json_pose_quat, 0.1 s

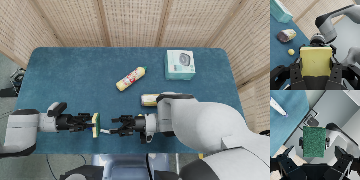R 304 88 153, -12 99 -2, -63 -7 77, 85. L 315 172 165, 10 -99 -4, -61 -9 78, 53. Camera 222 -16 853, 36 1 -93, 7 -100 1
{"right": {"position": [0.304, 0.088, 0.153], "rotation": [0.195, -0.282, 0.655, 0.674], "gripper": 0.085}, "left": {"position": [0.315, 0.172, 0.165], "rotation": [0.643, 0.691, -0.204, 0.259], "gripper": 0.053}}

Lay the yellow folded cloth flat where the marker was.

{"right": {"position": [0.306, 0.091, 0.153], "rotation": [0.203, -0.278, 0.650, 0.678]}, "left": {"position": [0.323, 0.169, 0.176], "rotation": [0.649, 0.678, -0.203, 0.279], "gripper": 0.013}}
